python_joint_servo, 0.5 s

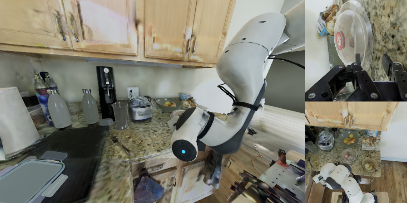R joints 31 36 27 -122 -83 91 67, 455 263 63, 68 -66 -33, -25 22 -94, 41. Camera 83 654 392, 87 -38 -31, -38 -92 4
arm.servo_j([0.534, 0.633, 0.468, -2.121, -1.443, 1.592, 1.172])
arm.gripper.move(0.041)

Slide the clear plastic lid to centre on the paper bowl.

arm.servo_j([0.503, 0.644, 0.407, -2.126, -1.509, 1.642, 1.180])
arm.gripper.move(0.042)
